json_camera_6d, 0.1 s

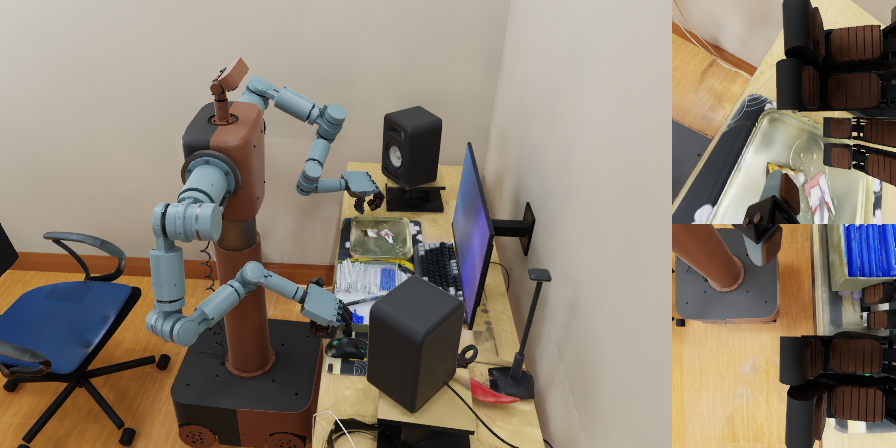R -42 292 1759, -38 63 68, -75 -64 16, 102, tips -76 -57 119, -104 -169 115, -82 -187 109, -14 -82 62, 5 -92 53. L 110 -55 2177, -17 76 62, 69 -36 63, 39, tips -73 77 106, -77 126 112, -53 136 111, -12 82 60, 8 92 54. Camera 1272, 0 -83 -56
{"right": {"position": [-0.042, 0.292, 1.759], "rotation": [-0.535, 0.447, -0.717, -0.753, -0.637, 0.165], "gripper": 0.102, "thumb": [-0.076, -0.057, 0.119], "index": [-0.104, -0.169, 0.115], "middle": [-0.082, -0.187, 0.109], "ring": [-0.014, -0.082, 0.062], "little": [0.005, -0.092, 0.053]}, "left": {"position": [0.110, -0.055, 2.177], "rotation": [-0.702, -0.538, 0.468, 0.692, -0.360, 0.625], "gripper": 0.039, "thumb": [-0.073, 0.077, 0.106], "index": [-0.077, 0.126, 0.112], "middle": [-0.053, 0.136, 0.111], "ring": [-0.012, 0.082, 0.060], "little": [0.008, 0.092, 0.054]}}

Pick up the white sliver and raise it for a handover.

{"right": {"position": [-0.045, 0.293, 1.759], "rotation": [-0.536, 0.449, -0.715, -0.756, -0.633, 0.168], "gripper": 0.101, "thumb": [-0.076, -0.057, 0.119], "index": [-0.104, -0.170, 0.115], "middle": [-0.083, -0.188, 0.109], "ring": [-0.014, -0.082, 0.062], "little": [0.005, -0.092, 0.053]}, "left": {"position": [0.108, -0.053, 2.179], "rotation": [-0.700, -0.542, 0.466, 0.693, -0.355, 0.628], "gripper": 0.042, "thumb": [-0.073, 0.077, 0.105], "index": [-0.076, 0.125, 0.112], "middle": [-0.053, 0.136, 0.111], "ring": [-0.012, 0.082, 0.060], "little": [0.008, 0.092, 0.054]}}
